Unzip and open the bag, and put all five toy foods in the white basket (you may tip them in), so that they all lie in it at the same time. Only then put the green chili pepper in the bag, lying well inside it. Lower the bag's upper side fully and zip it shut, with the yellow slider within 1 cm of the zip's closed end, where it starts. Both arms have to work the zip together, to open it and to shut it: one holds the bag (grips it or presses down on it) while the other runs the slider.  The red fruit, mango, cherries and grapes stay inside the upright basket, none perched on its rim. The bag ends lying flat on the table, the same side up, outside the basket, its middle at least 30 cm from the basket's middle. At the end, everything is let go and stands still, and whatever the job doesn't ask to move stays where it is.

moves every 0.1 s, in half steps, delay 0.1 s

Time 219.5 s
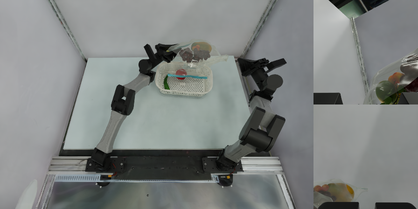C560 R596654407459473587584527548000 L527658435578441520540523411022

R524448430501522475500 L518450447535502509490
R528452431499526476500 L516444441536502507490
R530456437499524476500 L514440440536502507490
R533448436501526473500 L513444438536502507490
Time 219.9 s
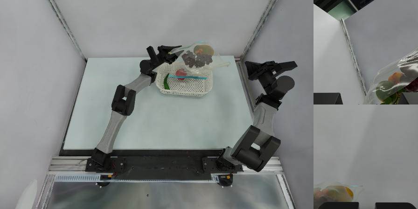C560 R600648396468481593590525536000 L530657431581443513538535415022

R537440435501528473500 L515452437537500509490
R534430438504528472500 L514458440535500509490
R533416436508528470500 L516462439535498509490
R535418431504528471500 L517462435537498509490
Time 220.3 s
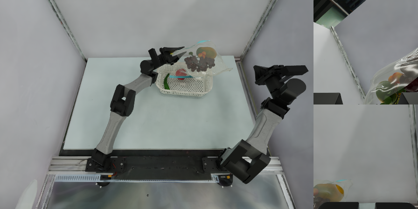C560 R606643385482489598596519520000 L533654423584446505536549421022

R533428436502528471500 L515462437535498509490
R532428436502528471500 L517462435537496509490
R531428432500528471500 L517462435539496508490
R532430436500526471500 L516464439537496509490
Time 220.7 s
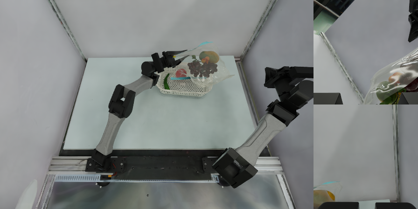C560 R612636375497494600599513504000 L536652416587450500535560428022

R517444455503518475500 L515468437539498510490
R503462477504508481500 L517474433541498512490
R498478488501502487500 L518480429543500511490
R498484492500502492500 L517482425545502511490
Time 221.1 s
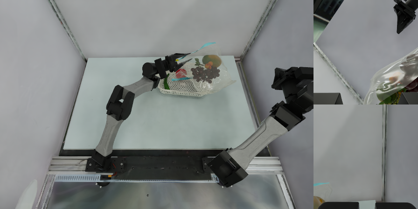C560 R615631371503493600600505498000 L539651409589455495532571437022

R498482492501502494500 L515488427545502511490
R498480492503502493500 L513490434543502509490
R499482494503502493500 L508488441539502508490
R499490496 L506488450534502505490
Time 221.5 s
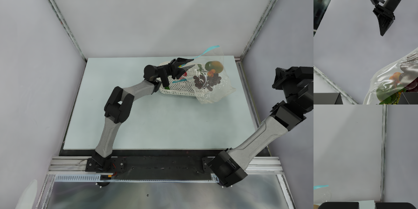C560 R615629370503493600600503497000 L542653399592463487527583451022

R497494496 L503486456529502504490
R497498496 L502486461525502503490
L502486463523502503490
L502486463523504501490
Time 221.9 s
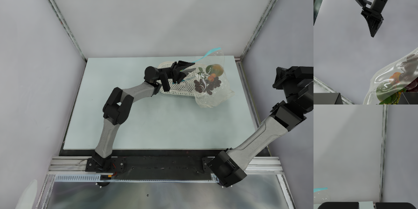C560 R615629370504493600600501497000 L543655396593466484525587458022

L502484463523504501490
L501484465521504502490
L500480469516504501490
L499478474514504499490
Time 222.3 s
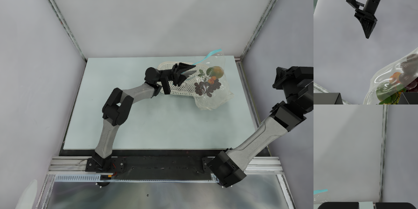C560 R615628370504492600600501496000 L543656393593469482523590464022

L497478478510504500490
L497480478508504500490
L497478478508504500490
L498478480508504500490
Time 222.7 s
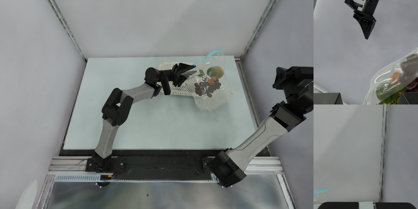C560 R615628370504492600600501496000 L543656393593469482523591465022

L498480482508504498490
L499488488506502499490
L501498496
hold
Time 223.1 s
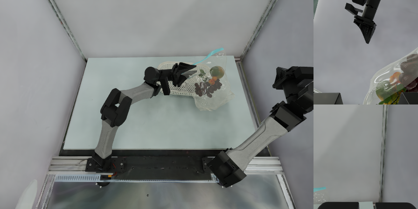C560 R615628370504492600600501496000 L543653390593469479523592468022

hold
hold
hold
hold
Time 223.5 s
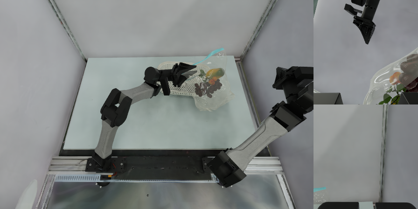C560 R615628370504492600600501496000 L543653390593469479523592468022

hold
hold
L471500510498496502490
L442496516497492505490
L440492515499492504490
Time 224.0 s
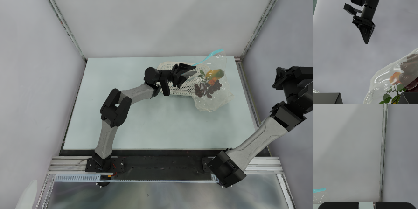C560 R615628370504492600600501496000 L542655390594471480521592466022

L428478525498490502490
L427476530496492503490
L437480532491496504490
L448482533487498505490
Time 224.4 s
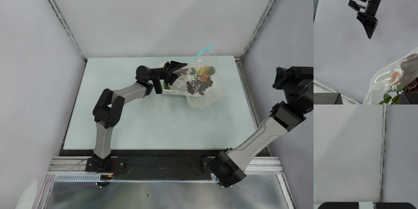C560 R615628370504492600600501496000 L532652394595472485522592468022

L459480539477500499490
L465474546470500494490
L470468553463500489490
L477472566458500486490
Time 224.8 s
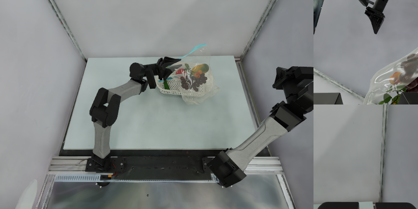C560 R615628370504492600600501496000 L524647399595469489524588459022

L482492577454500483490
L486512589450500484490
L487526593448502484490
L484524591450502484490
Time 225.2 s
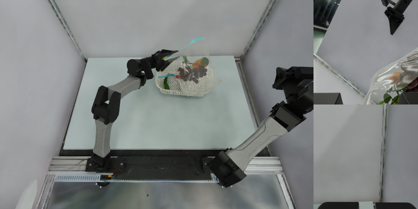C560 R615629370504493600600501496000 L522643408592461494529578444022

L481520586452502484490
L480518582452502484490
L482520577455502483490
L485524573458502484490
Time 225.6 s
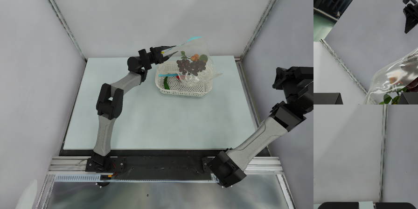C560 R615629370504493600600501496000 L520644417589455501533564430022

L485528566462502485490
L488526552469502490490
L490528547474502491490
L489526545476500491490
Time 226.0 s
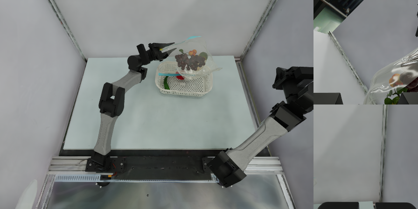C560 R615629370504493600600501496000 L519645422587451504535555424022

L490530549476500491490
L488534552476500493490
L488534552476500493490
L488538550476500495490
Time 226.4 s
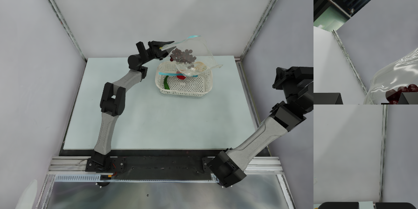C560 R615629370504493600600501496000 L519644424585449506535549420022

L491536543480500494490
L493538536483500497490
L497544533484500499490
L497546533486500501490
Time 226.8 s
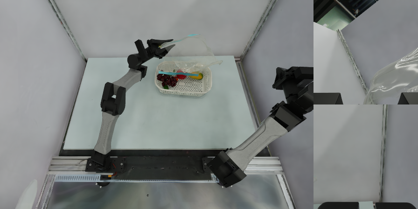C560 R615629370504493600600501496000 L517643426584446509537544418022

L499546533486500503490
L498546531488500502490
L498542527488500502490
L497530517492500502490
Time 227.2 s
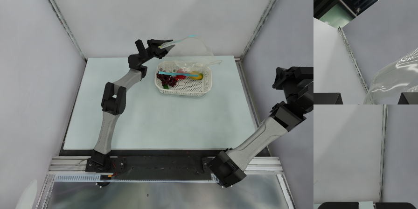C560 R615629370504493600600501496000 L517648429584447511537541416022

L499508506
L500494498
L502492498
L502496498
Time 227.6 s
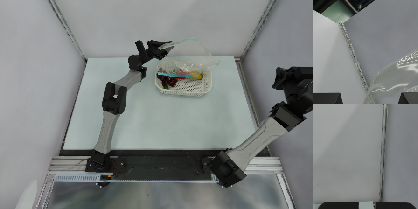C560 R615629370504493600600501496000 L517649430584447512537539416022

L502496498
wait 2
L491484494487496507490
L481468488473494516490
L468456472469490517490
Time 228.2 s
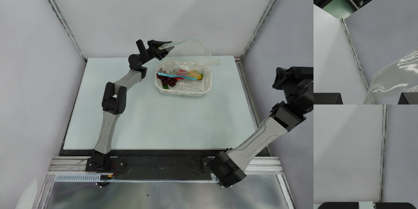C560 R615629370504493600600501496000 L518655433587455520535528411022

L454424455478490513490
L448422448479488508490
L451442451475486507490
L454468457469484507490
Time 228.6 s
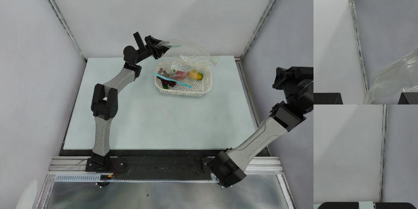C560 R615629370504493600600501496000 L512647427589467532538512408022

L454482458464482505490
L454484455464478504490
L450478449466474503490
L449470443468472503490
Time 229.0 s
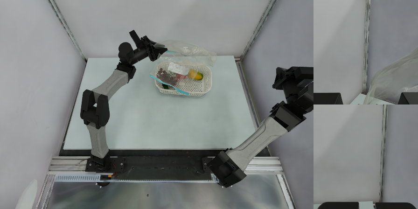C560 R615629370504493600600501496000 L506648421587483547546491412022

L452468439467470501490
L454474436467468501490
L458486435465468501490
L463498432463468500490
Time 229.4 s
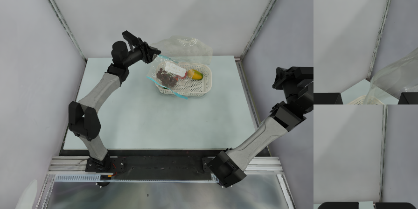C560 R615629370504493600600501496000 L498646413578499563561474425022

L463508430463470498490
L461518431462470496490
L461524431460470496490
L463530430460472494490
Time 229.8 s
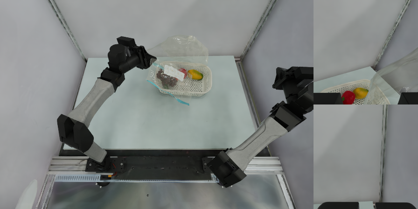C560 R615629370504493600600501496000 L492649402567516572571460443022

L463532430460474492490
L463536430459476490490
L465540430459478488490
L467542429458480486490
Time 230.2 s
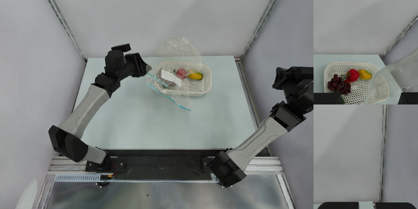C560 R615629370504493600600501496000 L486654393559531575577449461022

L469544431458482486490
L471544432458484484490
L470544437457484482490
R466530513485494499514 L470546437455486483490
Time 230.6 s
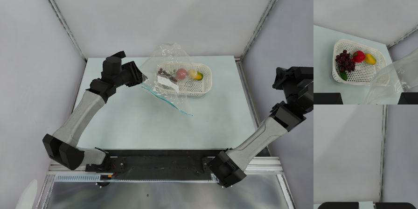C560 R615629370504493600600501496000 L481662382553548570577438484022

R434560524473488498508 L468548437455486481490
R411570535467484489509 L472550434455488479490
R413562535471486478500 L475552430454490477490
R419562533470490476512 L477552429454492475490
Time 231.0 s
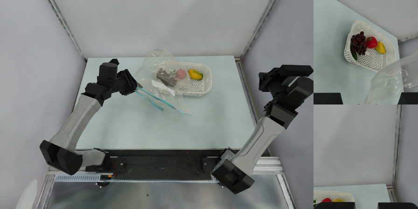C560 R599643374491514599599507508012 L474671374549561562573432509022

R425566534470492476500 L479554429452492475490
R428574536467494478508 L481556428451494473490
R431584539463496481505 L483558430453496473490
R429592542462496484509 L486560433453498471490
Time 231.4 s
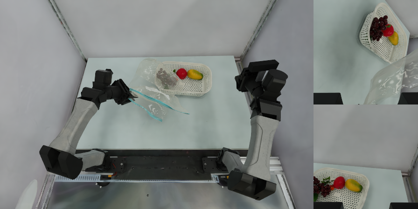C560 R582656379482533592598502519019 L468681365551571549565431532022

R429590542462496485506 L489560437455500471490
R425590540462494485509 L490560441455502471490
R421588541461494488505 L492562444455504471490
R415580542465494491509 L494566450453506469490
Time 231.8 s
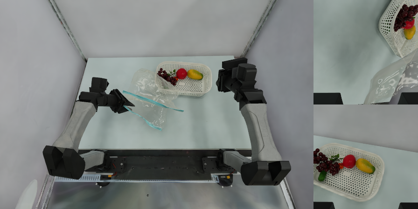C560 R567675384478557579596501527030 L464690358558574533555434551022

R411568545468492492506 L494572452453508471490
R407560544470490494509 L494572454455508471490
R401560545470490494505 L496568454457508470490
R431534533481494498500 L497558456457506470490
